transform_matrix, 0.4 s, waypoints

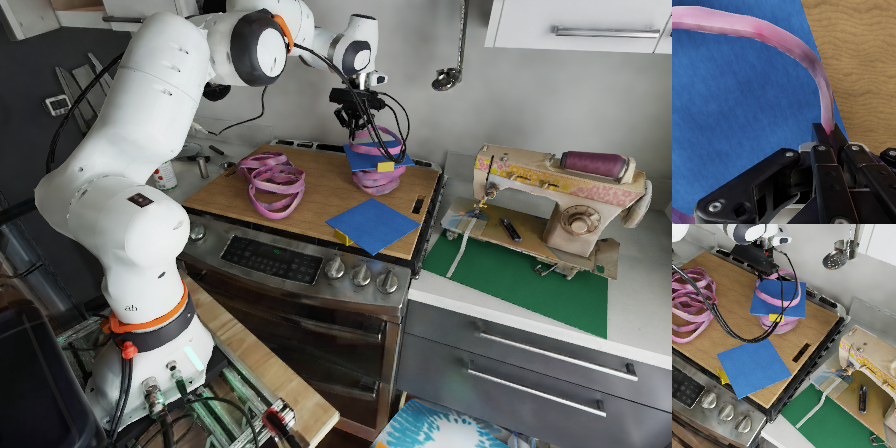R 752 185 214, 5 14 -99, -45 89 10, 6. Camera -78 -518 646, 59 56 -59, 68 -73 -2
matrix: -0.891 -0.451 0.047 0.752 -0.441 0.887 0.138 0.185 -0.104 0.102 -0.989 0.214; gripper: 0.006

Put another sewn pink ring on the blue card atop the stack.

matrix: -0.894 -0.444 0.060 0.756 -0.433 0.891 0.136 0.186 -0.114 0.096 -0.989 0.200; gripper: 0.000
